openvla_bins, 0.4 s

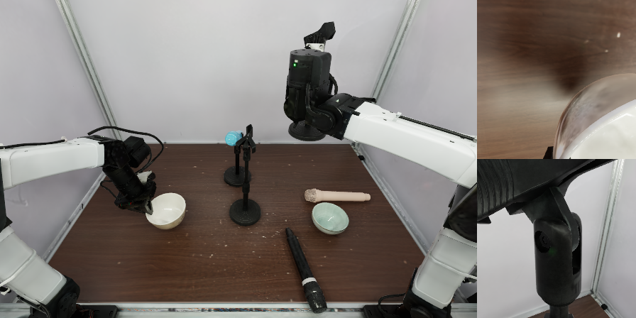R 197 -207 585, 42 -56 72, 91 22 -36, 11. L -271 157 684, 21 75 63, 98 -18 -11, 5. Camera 645, 0 -78 -63

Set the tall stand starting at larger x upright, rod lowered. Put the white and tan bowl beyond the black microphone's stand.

111 121 95 127 112 114 0 100 124 134 128 128 127 0
